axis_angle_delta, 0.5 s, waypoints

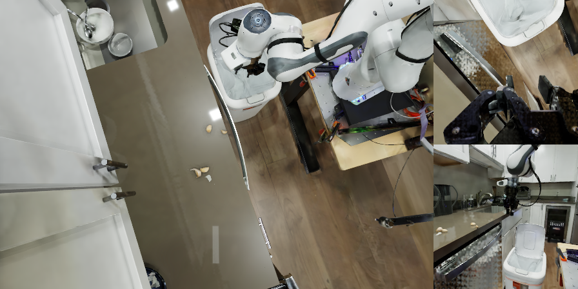R 456 -129 59, 4 2 -100, -85 53 -2, 41. Camera 668 222 1149, -4 -11 -99, -95 30 0

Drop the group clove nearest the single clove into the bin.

position: 16.3 14.0 2.1; rotation: -0.54 0.82 -0.17 2.3
